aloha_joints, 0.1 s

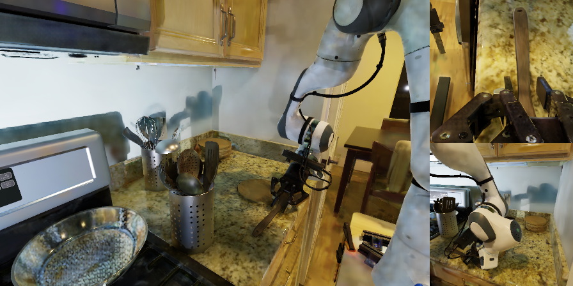R joints -17 20 -21 -144 57 114 1, 337 -80 19, 12 76 -63, 99 -2 17, 35. Camera 137 550 460, 57 -76 -32, -80 -60 1
[-0.290, 0.342, -0.366, -2.517, 0.999, 1.993, 0.014, 0.40]

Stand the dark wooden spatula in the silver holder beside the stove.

[-0.288, 0.335, -0.366, -2.519, 0.997, 1.993, 0.020, 0.00]
